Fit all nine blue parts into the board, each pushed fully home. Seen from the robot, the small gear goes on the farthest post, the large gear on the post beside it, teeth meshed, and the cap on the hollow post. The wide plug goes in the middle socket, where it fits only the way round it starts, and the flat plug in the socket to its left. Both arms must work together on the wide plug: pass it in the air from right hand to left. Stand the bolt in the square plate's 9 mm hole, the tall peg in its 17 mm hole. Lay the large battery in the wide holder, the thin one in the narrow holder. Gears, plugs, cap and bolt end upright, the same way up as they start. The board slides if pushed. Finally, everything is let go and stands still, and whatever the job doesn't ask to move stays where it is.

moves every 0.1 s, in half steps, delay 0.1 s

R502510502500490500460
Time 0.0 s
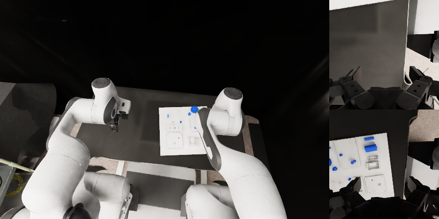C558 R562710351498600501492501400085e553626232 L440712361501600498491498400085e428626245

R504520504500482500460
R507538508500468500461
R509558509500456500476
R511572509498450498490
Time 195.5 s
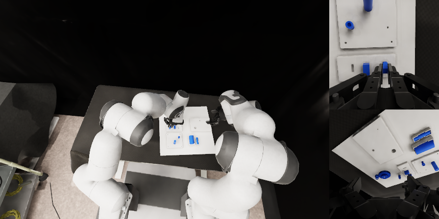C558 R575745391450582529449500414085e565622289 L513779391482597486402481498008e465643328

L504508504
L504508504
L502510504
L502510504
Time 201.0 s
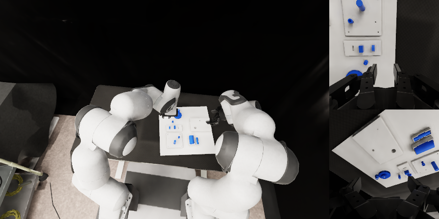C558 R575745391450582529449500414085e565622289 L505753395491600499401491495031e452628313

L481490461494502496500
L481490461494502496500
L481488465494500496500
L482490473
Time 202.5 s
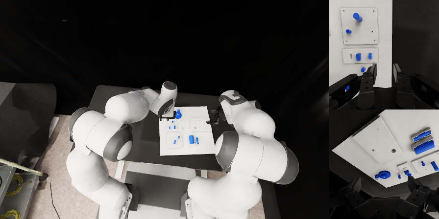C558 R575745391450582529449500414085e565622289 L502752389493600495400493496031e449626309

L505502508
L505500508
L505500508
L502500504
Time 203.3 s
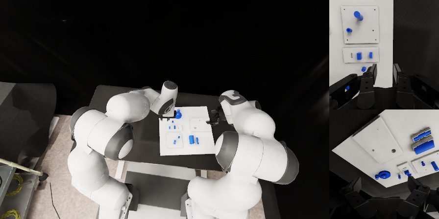C558 R575745391450582529449500414085e565622289 L502752390493600495400493496031e450626310

hold
hold
hold
hold
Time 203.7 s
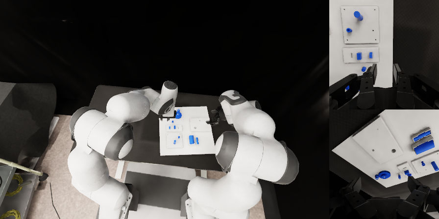C558 R575745391450582529449500414085e565622289 L502752390493600495400493496031e450626310

hold
hold
hold
hold
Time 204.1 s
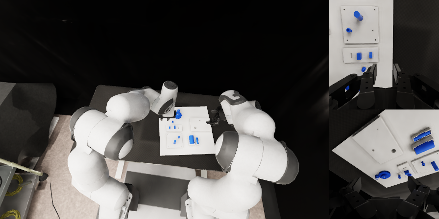C558 R575745391450582529449500414085e565622289 L502752390493600495400493496031e450626310

hold
hold
hold
hold
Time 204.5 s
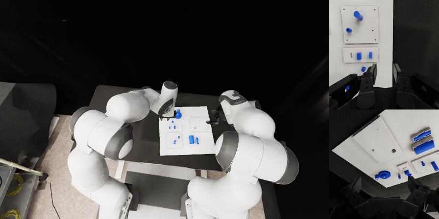C558 R575745391450582529449500414085e565622289 L502752390493600495400493496031e450626310

done
